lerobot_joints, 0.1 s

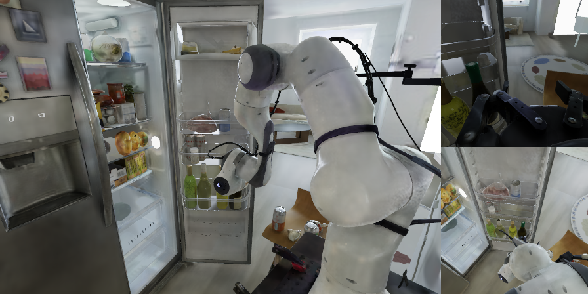R joints -17 39 -6 -121 -119 117 -17, 513 -406 915, 23 -94 -25, -97 -23 -2, 83. Camera -34 433 1384, 64 -70 -32, -74 -68 0
{"j1.pos": -17.3, "j2.pos": 39.2, "j3.pos": -5.9, "j4.pos": -121.4, "j5.pos": -118.7, "j6.pos": 117.4, "j7.pos": -16.9, "grip.pos": 94}

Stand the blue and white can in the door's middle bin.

{"j1.pos": -17.2, "j2.pos": 27.8, "j3.pos": -6.6, "j4.pos": -125.9, "j5.pos": -123.7, "j6.pos": 125.4, "j7.pos": -23.3, "grip.pos": 95}
